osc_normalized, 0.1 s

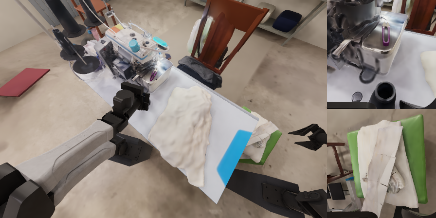R 344 -617 -104, 35 14 -92, -59 -73 -34, 74. L 277 371 64, 88 -4 -46, -5 -100 -1, 70. Camera 33 181 586, 38 10 -92, 26 -96 0

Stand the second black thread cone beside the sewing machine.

[0.000, 0.000, 0.000, 0.000, 0.000, 0.000, -1.00, -0.010, 0.063, 0.109, 0.001, -0.012, 0.040, -0.90]
